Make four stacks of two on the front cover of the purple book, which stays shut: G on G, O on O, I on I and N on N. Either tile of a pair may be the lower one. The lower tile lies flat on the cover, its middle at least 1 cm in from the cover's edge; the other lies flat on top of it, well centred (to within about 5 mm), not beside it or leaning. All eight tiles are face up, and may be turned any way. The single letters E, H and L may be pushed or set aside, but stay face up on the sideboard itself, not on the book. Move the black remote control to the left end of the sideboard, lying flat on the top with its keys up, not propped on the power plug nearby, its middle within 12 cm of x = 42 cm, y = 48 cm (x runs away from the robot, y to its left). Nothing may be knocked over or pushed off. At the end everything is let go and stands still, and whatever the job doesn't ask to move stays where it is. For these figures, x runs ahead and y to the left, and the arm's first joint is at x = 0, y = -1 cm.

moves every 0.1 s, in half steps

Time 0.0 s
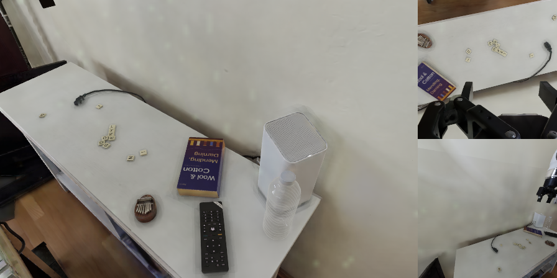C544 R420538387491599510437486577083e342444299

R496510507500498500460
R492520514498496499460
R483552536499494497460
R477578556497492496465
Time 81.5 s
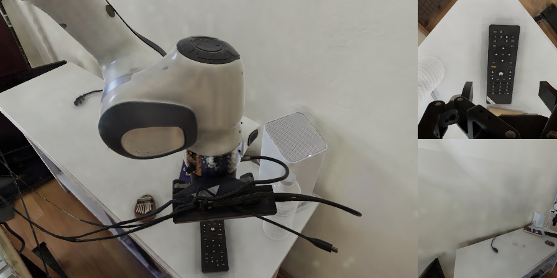C544 R497621321499600500400499490083e419472311

hold
hold
hold
hold
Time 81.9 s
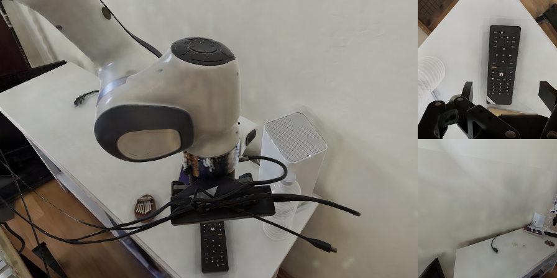C544 R497621321500600500401500490083e418472310

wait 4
R497514501
R494526503500504500500
R492560507500508500500
R491594509500508500500
R496616507500506500500
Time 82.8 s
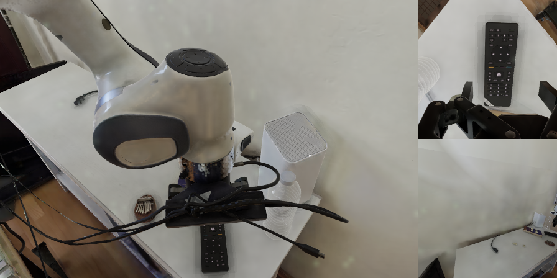C544 R495626322500600501400500492083e420474310

R500628504
R511616501
R520600497
R525576495
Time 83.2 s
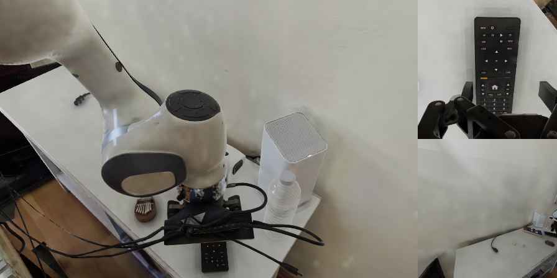C544 R492641323500600502400500493083e426483311

R527558496
R525538495
R522528496
R519520494
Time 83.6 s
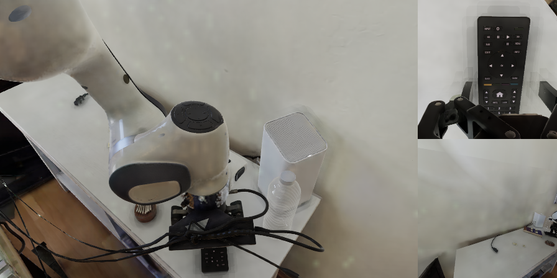C544 R493644323500600502400500493083e428487311

R517518493
R516518495
R515520494
R514518496
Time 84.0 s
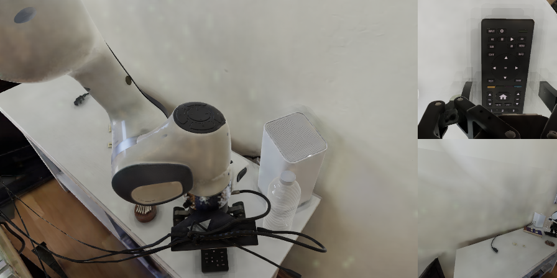C544 R495645322500600501400500493083e428488311

R508516498
R505510498
hold
hold
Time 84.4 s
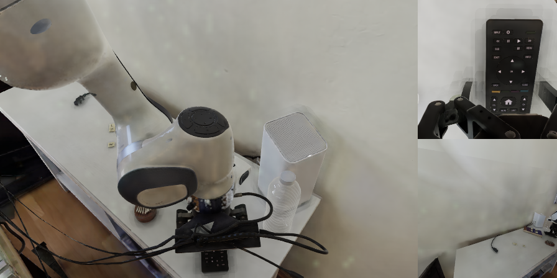C544 R496647322500600500400500493083e430490312

R498494499
R497494501
R497494501
R496494500
R496494500
R496494500
R496494500
R496494500
R496494500500502500460
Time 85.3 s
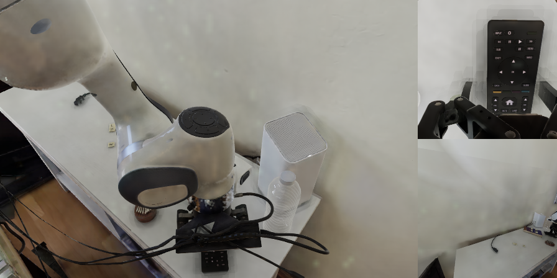C544 R496647322501600500400501493082e430490312

R496494500500502500460
R495496502499502502460
R493498501499500502460
R495498502499500502460
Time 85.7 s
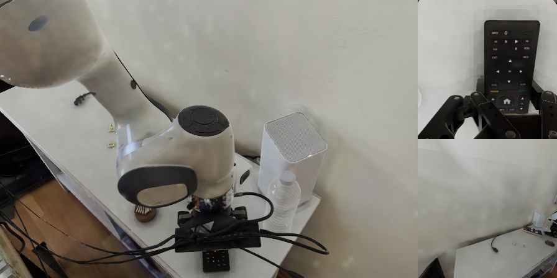C544 R496647322501600500400501494055e429489312

R496498500499500502460
R497484501500500500460
R497472501500500500460
R499442502
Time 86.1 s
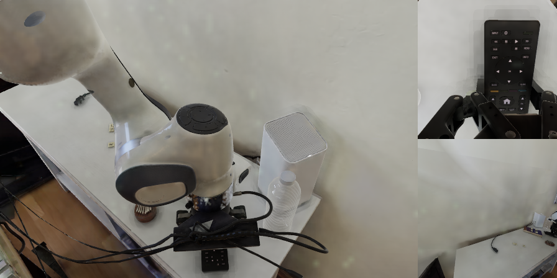C544 R496645322501600500400501494054e428487312

R499416502
R478410520
R456412540
R414432571
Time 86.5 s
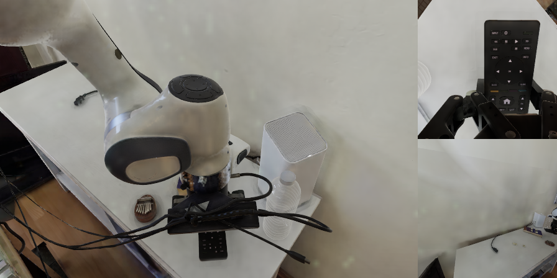C544 R494634325501600499400501494054e424479314

R383450598
R363468619
R358478628
R359484626
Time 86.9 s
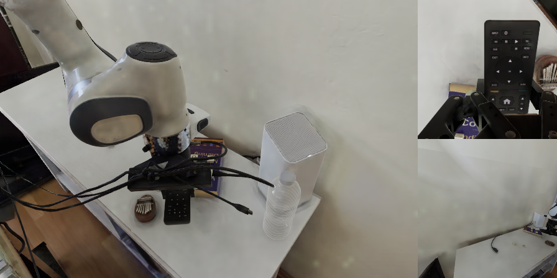C544 R474630343498600500400498494054e417470323

R365486620
R369486616
R374486616
R378486616
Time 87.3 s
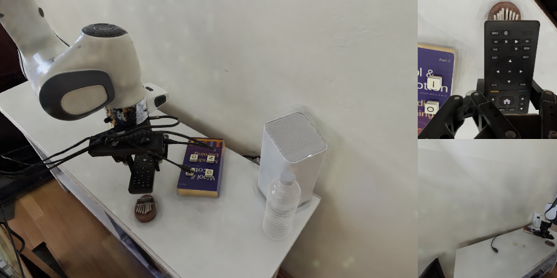C544 R451630362498600499400498494054e410465337

R379488619
R381488620
R382490621
R383490623
